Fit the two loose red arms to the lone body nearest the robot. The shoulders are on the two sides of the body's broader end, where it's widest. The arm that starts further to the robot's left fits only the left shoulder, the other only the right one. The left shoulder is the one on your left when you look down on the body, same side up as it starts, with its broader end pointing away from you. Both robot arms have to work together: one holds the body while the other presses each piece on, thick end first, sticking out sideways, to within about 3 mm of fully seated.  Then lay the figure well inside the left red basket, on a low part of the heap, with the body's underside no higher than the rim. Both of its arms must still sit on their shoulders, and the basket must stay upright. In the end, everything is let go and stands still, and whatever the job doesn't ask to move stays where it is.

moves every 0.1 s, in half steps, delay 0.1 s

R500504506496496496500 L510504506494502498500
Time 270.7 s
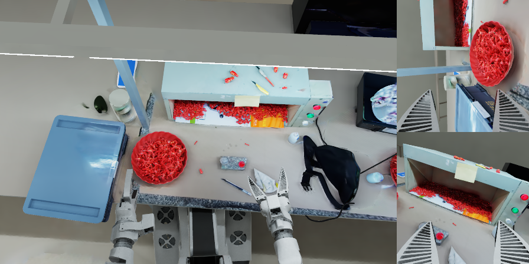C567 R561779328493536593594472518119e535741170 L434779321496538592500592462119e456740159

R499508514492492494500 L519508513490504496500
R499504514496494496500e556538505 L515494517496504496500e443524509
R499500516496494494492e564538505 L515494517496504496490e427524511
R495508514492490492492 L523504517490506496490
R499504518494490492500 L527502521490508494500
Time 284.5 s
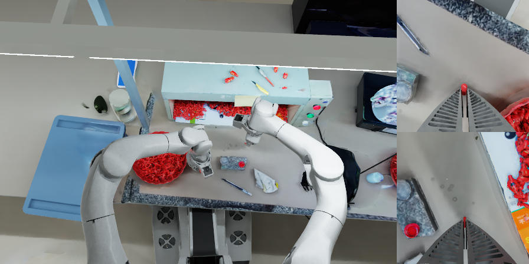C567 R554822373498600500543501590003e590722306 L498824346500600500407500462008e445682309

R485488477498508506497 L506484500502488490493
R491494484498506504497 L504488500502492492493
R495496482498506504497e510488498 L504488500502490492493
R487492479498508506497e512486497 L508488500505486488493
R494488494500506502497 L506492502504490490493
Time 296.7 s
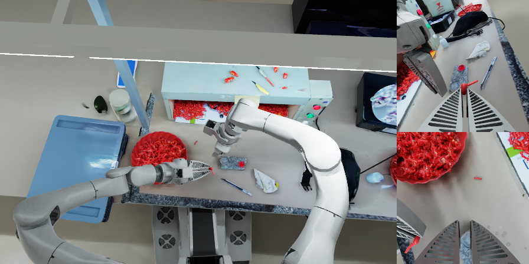C567 R514811359481598498542510590021e583700312 L508805340578558525504535406008e388700280

R459508528510464490505
R461506526508462492500
R461506524508462492500
R463506524508462492500
R465506522506462492500
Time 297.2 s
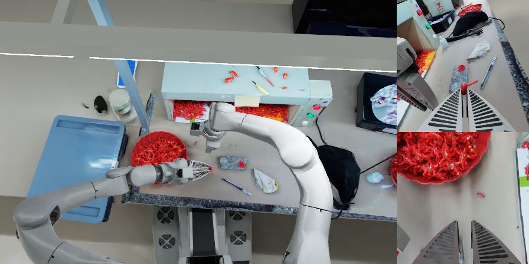C567 R506814366489599501511501599025e569699315 L508805340578558525504535406008e388700280

R467504522504462494500
R467504520504462494500
R471506517504462494500
R473508513504460494500
R475508513502460494500
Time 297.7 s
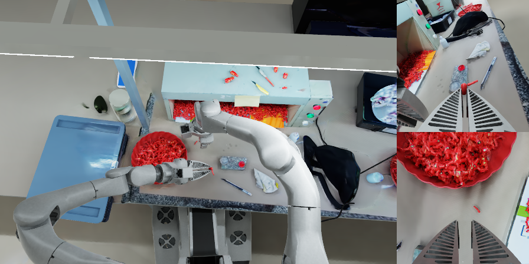C567 R500815371496600503478497597025e559700315 L508805340578558525504535406008e388700280

R475508511502462494500e472526497
R478508509500462496500e478526497
R482510503498462496500
R486508505500462496504
R486506503500464496505
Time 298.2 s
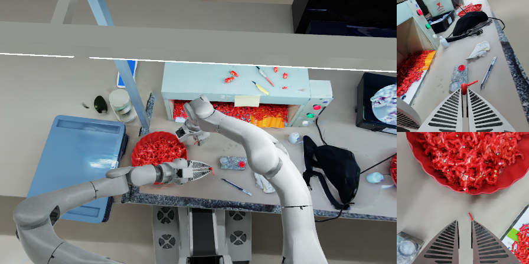C567 R496816375500600504447497584025e552704315 L508805340578558525504535406008e388700280

R490504502500476498500
R490504502500478498500
R494506504500474496500
R492506502498476496500
R492506500498480498500
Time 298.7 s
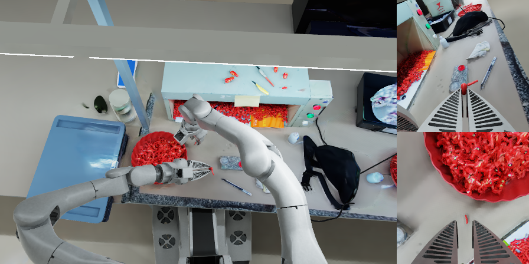C567 R494817377502600504428498570029e549707314 L508805340578558525504535406008e388700280

R494506500498482498500
R498504500500490498500
R498502498
hold
R502498504
